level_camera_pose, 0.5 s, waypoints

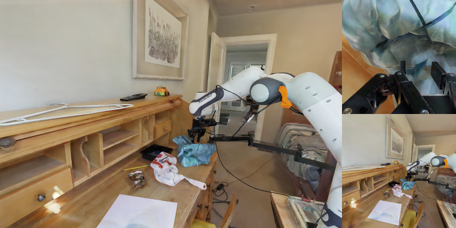R 185 423 1090, -4 100 8, -90 0 -44, 38. Camera 550, 1 21 98, 100 -3 0
R546606523496600508410500456038

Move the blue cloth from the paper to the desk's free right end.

R548588520496600508410500457084
